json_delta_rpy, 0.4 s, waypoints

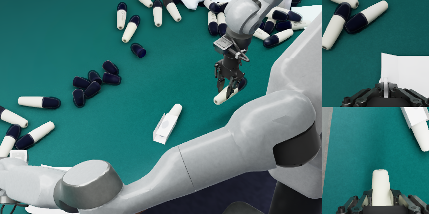R 351 -208 105, 5 5 -100, 99 -15 5, 30. L 607 348 42, 36 -46 -81, -78 -63 0, 9. Camera -189 830 1262, 42 -55 -73, -80 -60 0

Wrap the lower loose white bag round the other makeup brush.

{"right": {"position": {"x": 34.3, "y": 29.6, "z": 11.2}, "rotation": {"roll": 2.2, "pitch": -0.8, "yaw": -17.1}, "grip": 0.00}, "left": {"position": {"x": 15.5, "y": -24.5, "z": 0.7}, "rotation": {"roll": -0.1, "pitch": -0.5, "yaw": -0.5}, "grip": 0.00}}
